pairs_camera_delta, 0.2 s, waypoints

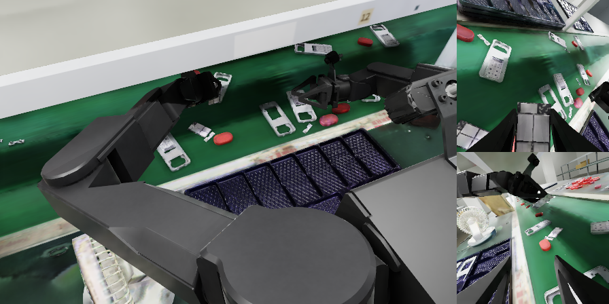R 191 -155 918, -98 16 -13, -20 -49 85, 49. L -42 -174 899, 47 -28 84, 82 -21 -53, 37. Camera 747, 0 -64 -77

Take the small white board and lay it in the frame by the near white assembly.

R: position x=+13 y=-22 z=-9 rotation rx=-5.2 ry=-2.7 rz=+6.2 grip=+1 | L: position x=+36 y=-27 z=-15 rotation rx=+3.8 ry=+6.5 rz=-0.2 grip=-4
